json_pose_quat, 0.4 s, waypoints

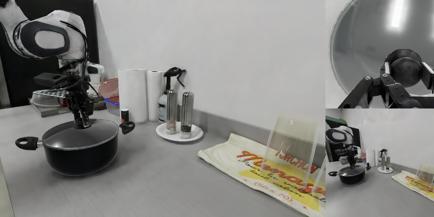R 495 14 147, 1 0 -100, -18 98 0, 47. Camera 269 -611 393, 67 68 -30, 71 -70 2
{"arm": {"position": [0.495, 0.014, 0.147], "rotation": [0.003, -0.091, 0.996, 0.000], "gripper": 0.047}}

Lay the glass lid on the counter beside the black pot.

{"arm": {"position": [0.496, 0.015, 0.148], "rotation": [0.000, -0.089, 0.996, -0.003], "gripper": 0.007}}
